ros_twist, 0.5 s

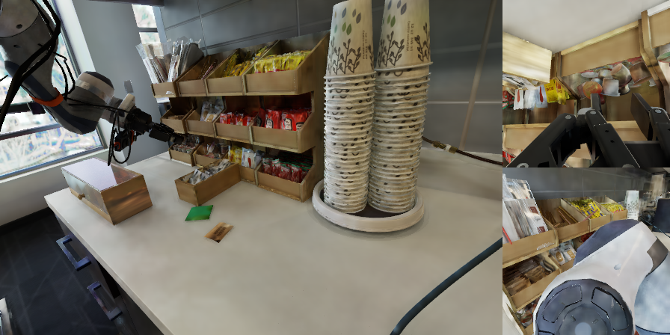R 650 258 122, 60 -56 -57, 67 74 -3, 37. Camera 208 -504 329, 66 65 -38, 66 -75 -12

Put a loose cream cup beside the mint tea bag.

twist: {linear: {x: 0.017, y: -0.019, z: -0.025}, angular: {x: -0.23, y: -0.25, z: -0.07}}
gripper: {position: 0.037}
